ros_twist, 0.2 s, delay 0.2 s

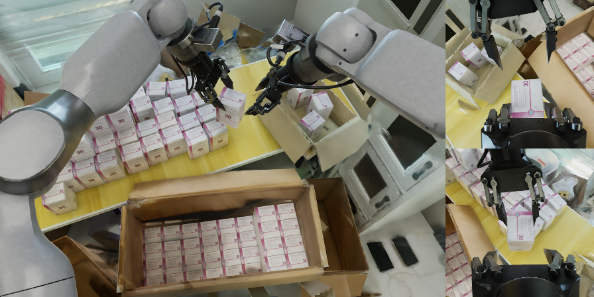R 604 -88 304, 21 45 -87, 91 -42 0, 75. L 632 -30 275, -6 -43 -90, -88 44 -15, 52. Camera 119 8 997, 46 -2 -89, -5 -100 0

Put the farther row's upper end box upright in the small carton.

right_twist: {linear: {x: 0.020, y: 0.033, z: -0.012}, angular: {x: 0.00, y: 0.00, z: 0.00}}
right_gripper: {position: 0.076}
left_twist: {linear: {x: 0.000, y: 0.000, z: 0.000}, angular: {x: 0.00, y: 0.00, z: 0.00}}
left_gripper: {position: 0.038}
